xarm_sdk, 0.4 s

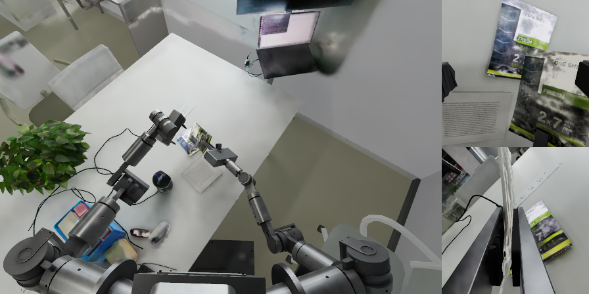R 649 41 126, 72 66 -22, 43 -67 -61, 5. L 673 188 171, 23 -16 -96, 81 -52 28, 96. Camera 38 -46 1321, 44 1 -90, 3 -100 1
right.set_servo_cartesian([648.7, 41.5, 126.1, -109.5, -49.8, -32.4])
right.set_gripper_position(47)
left.set_servo_cartesian([673.1, 188.3, 170.5, 163.8, 0.3, 57.2])
left.set_gripper_position(846)

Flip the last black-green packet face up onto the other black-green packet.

right.set_servo_cartesian([678.5, 109.0, 117.1, -110.0, -8.0, -46.0])
right.set_gripper_position(6)
left.set_servo_cartesian([673.2, 188.2, 170.8, 163.8, 0.3, 57.3])
left.set_gripper_position(850)
